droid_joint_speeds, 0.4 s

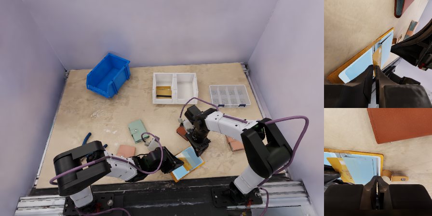R joints 29 96 54 -48 -9 -1, 188 -170 20, -10 13 -99, 49 -86 -16, 0. L joints -67 103 32 32 -6 -94, 148 -83 21, 40 -68 -61, 32 -52 79, 3. Camera -90 3 864, 54 -2 -84, -5 -100 -1

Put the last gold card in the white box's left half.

[0.00, 0.00, 0.00, 0.00, 0.00, 0.00, 1.00, 0.00, 0.00, 0.00, -0.01, 0.00, 0.00, 1.00]
